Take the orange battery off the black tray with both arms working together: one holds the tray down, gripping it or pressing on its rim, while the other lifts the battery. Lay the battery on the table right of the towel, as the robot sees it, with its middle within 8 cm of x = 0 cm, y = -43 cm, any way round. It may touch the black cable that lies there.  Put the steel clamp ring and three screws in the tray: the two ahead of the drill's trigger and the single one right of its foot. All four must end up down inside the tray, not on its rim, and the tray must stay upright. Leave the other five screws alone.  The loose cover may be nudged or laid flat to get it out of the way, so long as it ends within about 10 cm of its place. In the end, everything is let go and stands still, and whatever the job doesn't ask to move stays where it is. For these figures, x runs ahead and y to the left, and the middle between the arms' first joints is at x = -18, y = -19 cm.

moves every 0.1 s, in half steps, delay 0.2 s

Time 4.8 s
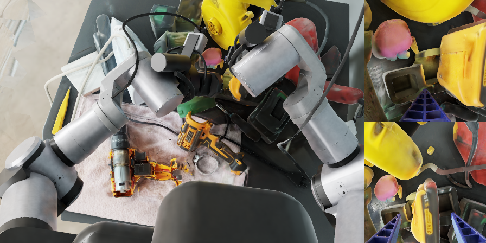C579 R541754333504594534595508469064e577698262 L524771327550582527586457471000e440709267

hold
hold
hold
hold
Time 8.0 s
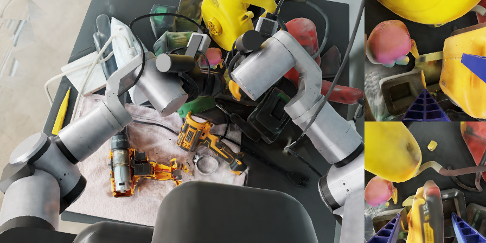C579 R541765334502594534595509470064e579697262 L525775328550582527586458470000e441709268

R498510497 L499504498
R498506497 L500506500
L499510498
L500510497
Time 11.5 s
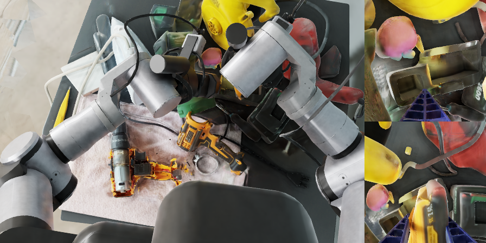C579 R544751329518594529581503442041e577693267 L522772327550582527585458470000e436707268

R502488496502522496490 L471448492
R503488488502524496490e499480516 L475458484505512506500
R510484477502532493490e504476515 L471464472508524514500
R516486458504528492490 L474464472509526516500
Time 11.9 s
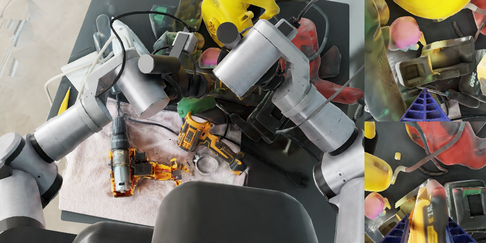C579 R546750327526593525568501427041e577691268 L515764323548584526586461466000e430705269

R514490442504526495490 L478468471507522512500
R514494452502518493490e532456513 L484476479506516508500
R512492456504518492490 L483478478507518510500
R512494443505524494490 L478476471507522512500
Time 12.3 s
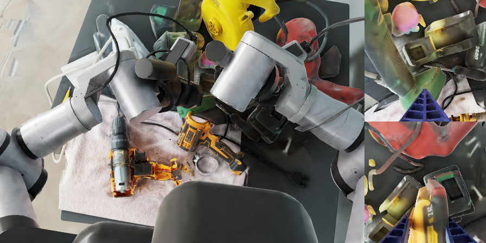C579 R550748315536591519550498413041e582684271 L508759316542588522582473450000e424701270

R511496452504518495490 L483478478507518510500
R512496453504518495490 L485480476507518510500
R514496442505526494490e510458513 L480482470507520512500
R511496452502518493490e506464511 L485482476506516508500
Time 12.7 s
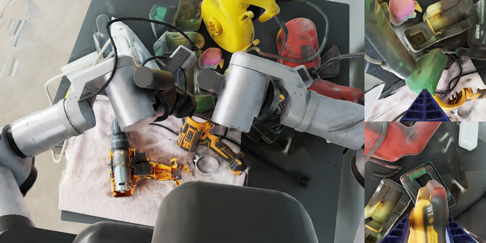C579 R553748302543589513533499405041e585677272 L503756310537591520577483438000e420698271

R510498453504518495490 L484484472506518508500
R513500440505526494490 L478486467507522512500
R510500447502518493490e499476508 L484488472506518511500
R506502451502514496490 L488492477506516508500
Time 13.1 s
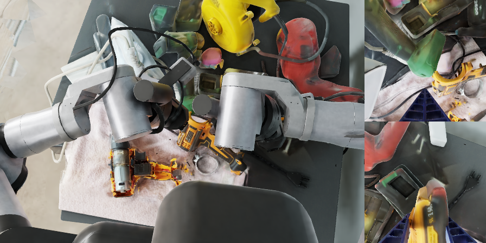C579 R555748291548587508517499401041e587673273 L499754305532593519570490429000e418696272

R504508442502516499490 L484496472507518510500
R506512431498516501490 L483498470506518511500
R506512431500516500490e506496498 L488518474505512506500
R503514430500516500490e501496502 L490538480504506502500
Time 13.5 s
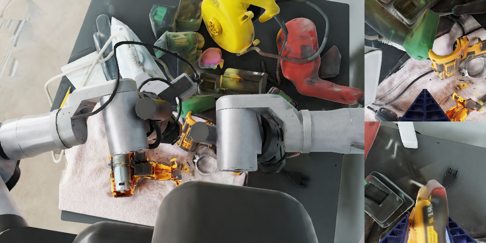C579 R557750278550587502503500400041e587673273 L495755298527594519560499420000e416695270

R501514432500516500490 L488550474
R501508462500508500490 L494528485
R501520462498506501490 L500534493
R500534453500510500490e491498504 L504550499
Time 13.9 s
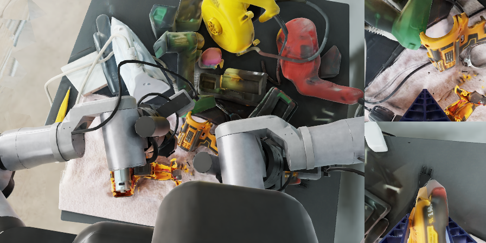C579 R558753266550586497493500400041e588674273 L493763295526595519559500419000e414697267

R500540443497510500490e484496509 L503558490
R501520472 L502534493
R498524491 L503526498
R496534498 L506526501
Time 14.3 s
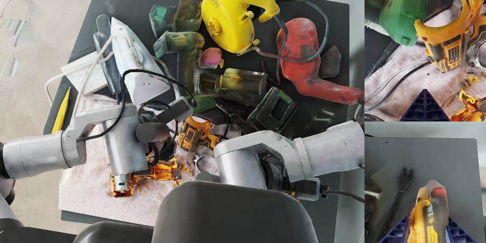C579 R558759258550586493488500401041e586675273 L493772293526595519559500419000e414700264

R499534496e481488512 L503528498
R499526498e479480516 L503522498
R501518504 L504516499
R498516501 L504512499
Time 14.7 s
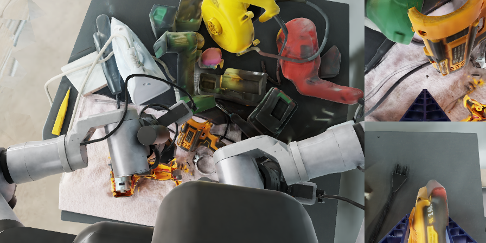C579 R558765257550586493488499401041e585675274 L492777293526595519559500419000e415701263

R496514501 L506508501
R497512500 L504506499
R497512500 L506506501
R497512500 L506506501
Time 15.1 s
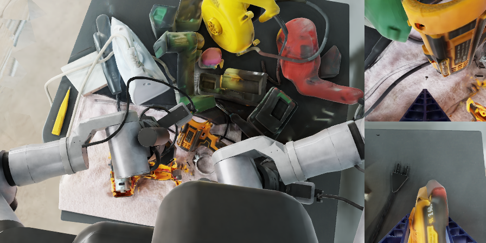C579 R558768258550586493487500401041e583675274 L492780293526595519559500419000e415702262

R496512501e492498503 L506506501
R497508502 L506504501
R498502504 L506500501
L505498504
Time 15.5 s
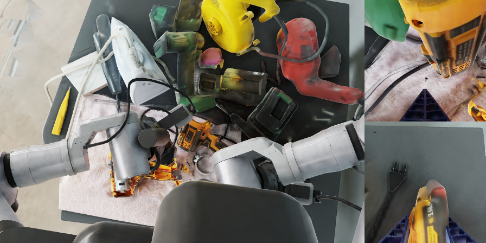C579 R558770257550586493488499401041e583676274 L492782292526595519559500419000e415703261

L505496504
L506496501
L504496502
L504498502
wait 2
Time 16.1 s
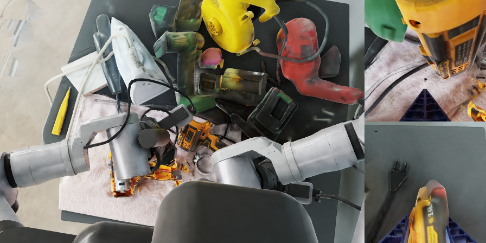C579 R558770258550586494488500401041e582676274 L493782292526595519559500419000e416703261

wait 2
R503508498 L500504503500514503517
R506514498 L500508503498526504517
R509518498 L498510504498528507512
R509518498 L495512504498528507500
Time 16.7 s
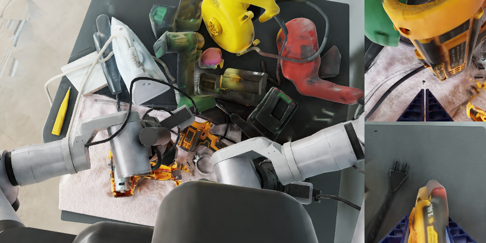C579 R559772258550586494488500401041e583676274 L494783293527595515548500412016e417702264

R510518497 L498510504498530507500
R510516497e515520486 L497510502498526507500
R506512498e515518486 L498506504498516504500
R502510499
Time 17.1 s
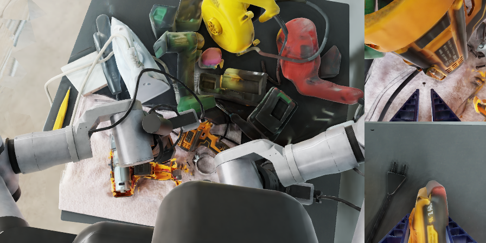C579 R561775257550586494488500401041e584678273 L493784293525596508530500405017e418700268

R498508501
R498510501
R497512500
R500500500500500500490 L500500500
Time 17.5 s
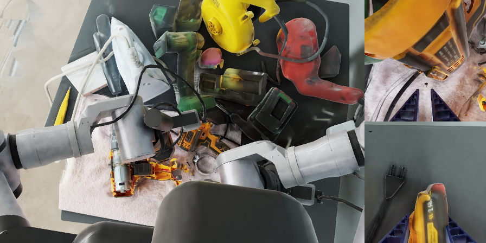C579 R561776257551586493487499401041e584680272 L493785293525597507529500404017e419699269

R500500500
hold
hold
hold
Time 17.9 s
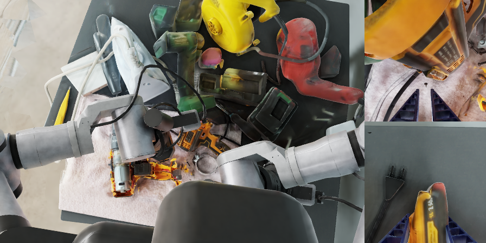C579 R562776257551586493487500401041e585680272 L493785293525597507529500404017e419699269

L502502499500490500500
L500502497500482500500
L501502494500480500500
L500502497500478500500
L500504497500488500500
L499506498
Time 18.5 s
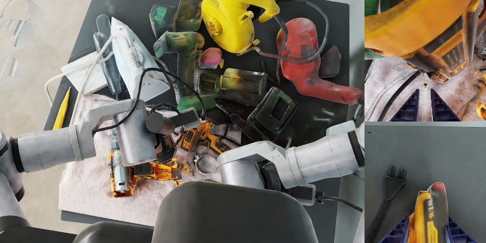C579 R562776257551586493487500401041e585680272 L494785293524597511543500410017e419701267

L500506500
L500506500
L499508498
L497508500
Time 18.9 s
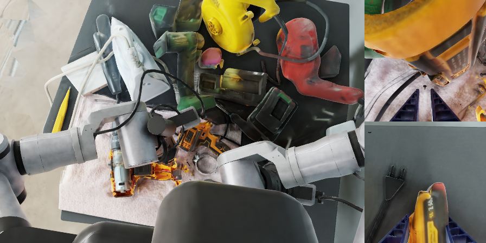C579 R562776257551586493487500401041e585680272 L494786293524597511543500410017e420702267

L496508498
L500500500
hold
hold
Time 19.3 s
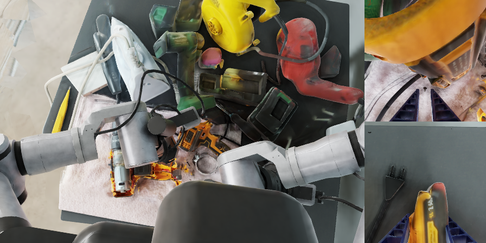C579 R562776257551586493487500401041e585680272 L494786293524596511543500410017e420702267

hold
hold
R500500500500500500518 L498502501500500500484
R500500500500500500518 L498502501500500500483
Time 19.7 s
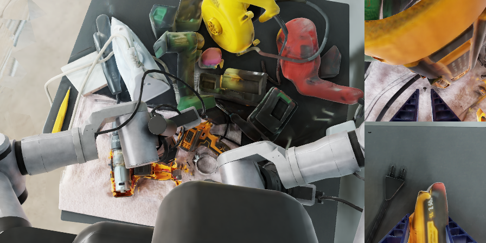C579 R562776257551586493487500401041e585680272 L494786293524597511543500410017e420702267

R500500500500500500515 L495502504500500500494
L495502504
L495502504
L496502501
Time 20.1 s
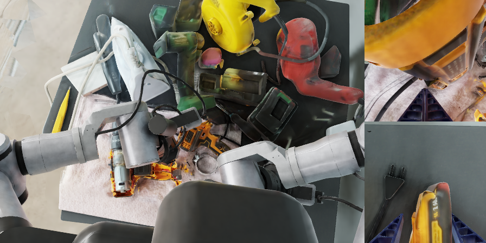C579 R561776257551586493487500401058e585680272 L495786293524596511543499410003e420702267

L496502501
L497502502
L497502502
L497500502
R495490496 L495482504
R491480492 L494464505
R480448497 L499438506
R475420504 L502422506
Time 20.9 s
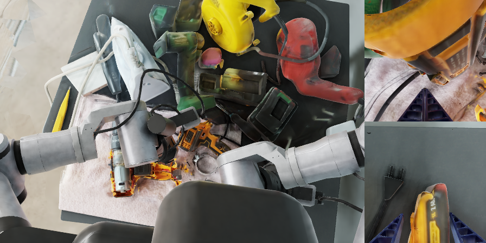C579 R561772256551586493487499401058e584678273 L493782293523597510543499410003e419700268

R462432513501490504500 L502414509
R456452515499482508500 L502414509
R458476511496474511500e468458524 L506418511
R465494514496470511500e471460522 L508422514
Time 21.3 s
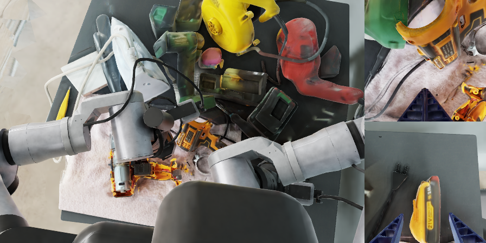C579 R553760257548587496496497400058e581672276 L493765294523597510543499410003e417694272

R480500510498478507500 L507446510
R478502507496478508500 L527462522505496496498e521500514
R470504507496472511500 L544466532504494495498
R478502507496480508500 L539474528504496495498
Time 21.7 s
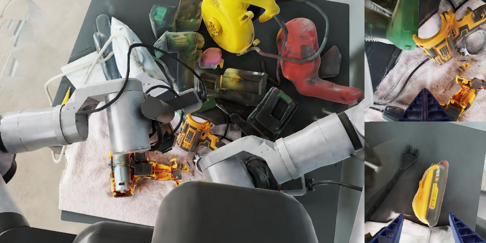C579 R549760259544590500512494401058e578668278 L494756297523597511544500410003e418691276

R478502507496480508500 L539492528502494496498
R472504509496474511500 L554502535504490495498
R476502508499480508500 L546500528504492495498
R475502506496478508500 L545502526502494496498
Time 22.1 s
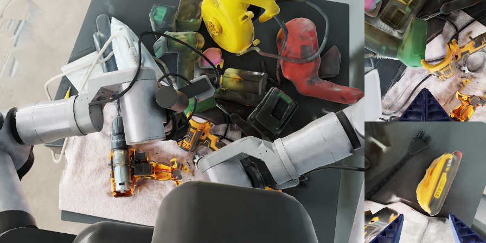C579 R543761261536593505531493405058e577667279 L505753304526595516550501413003e427693279

R470504507494472509500 L555502536504492495498
R476502508499480508500 L546500528504494495498
R476502508497480510500e505508496 L543502528504492495498
R472504509496472511500e509510496 L555504536502490493498
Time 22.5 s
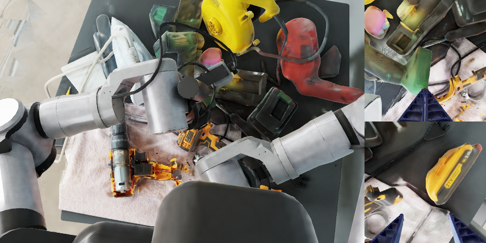C579 R538761262530595508548492412058e577667279 L514754311528594520555501416003e435694281

R478504507496480508500 L546502528501494494498
R476504505496480508500 L543502530502492496498
R470504510496476511500 L555502536504490495498
R477502510497482510500 L545500526504494495498
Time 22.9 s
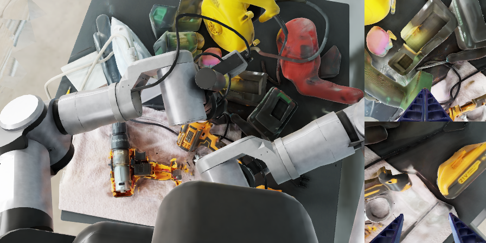C579 R533762263522597509563493423058e578667279 L524755318530593523560500420003e443694283

R477502512496480508500 L542510529504494495498
R471502512496472511500 L552518536504490495498
R477502510499482508500e505506496 L542512526502492496498
R477504510498482507500e505510496 L527530520
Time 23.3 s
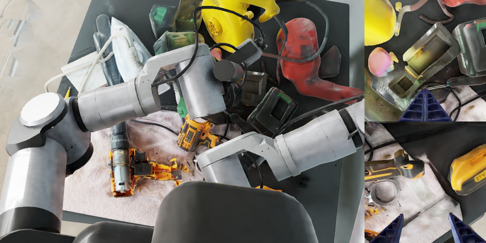C579 R528763265513599509576495435058e578667278 L533757324532591527565500424003e452695283

R472508509494474509500 L527552522
R476506508496482508500 L518544514
R475516506499486506500 L508546511
R468526507501482504500 L509556508
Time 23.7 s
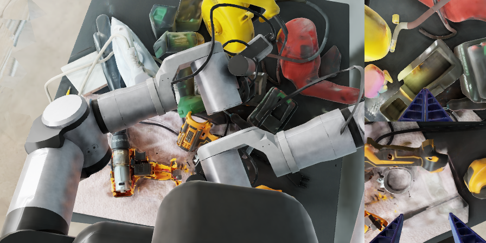C579 R524764266508599508584498446058e578668278 L537765327532591527565500424003e458695282

R474526505502486503500 L505552504e513502498
R484530505506494498500 L502538503e508496501
R490536503508498497500 L504526505
R493534500508500497500e484542489 L504524502
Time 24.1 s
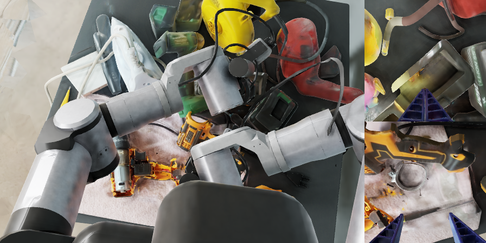C579 R518769268505599511589500454058e575671278 L538774329532591528566500424003e462696281

R496528498505502496500e490540487 L506520501
R492522496503502498500 L504518499
R494518502 L503514498
R497514500503500498500 L503510498e500492507
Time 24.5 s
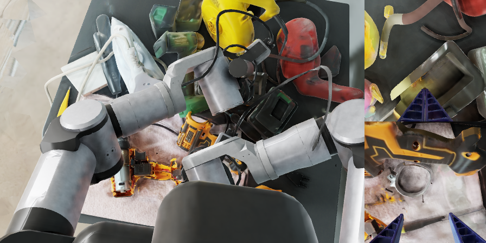C579 R517775268508599515589500454058e571678277 L539779330531591528565501424003e464696280

R497512500 L503508498e500490507
R497512500503500498500e499524488 L502506506
R497512502e500526487 L501508504
R493510498 L504506499
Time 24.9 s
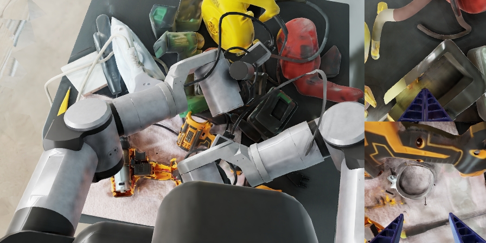C579 R517778268509598517589500454058e569680276 L539781330531591528566500425003e465695281

R496508501503500500500 L506504498
R496504501 L506502498
L504500499e498492507
L504498499e496492508
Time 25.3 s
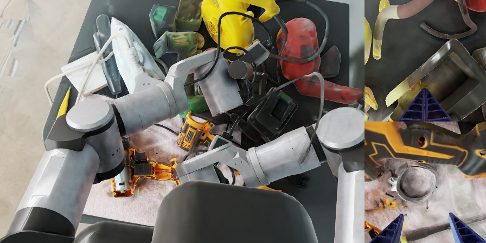C579 R516779268509598518589500454058e569683275 L539782330531591528566500425003e466695280

L500496503
hold
hold
hold
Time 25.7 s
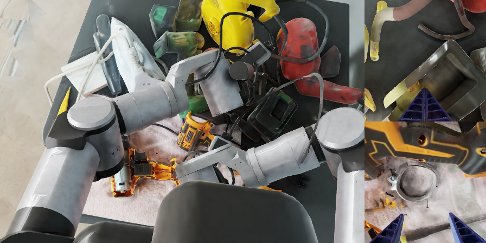C579 R516779268509598518589500454058e569683275 L540782330532591528565500424003e466694281

hold
hold
hold
hold
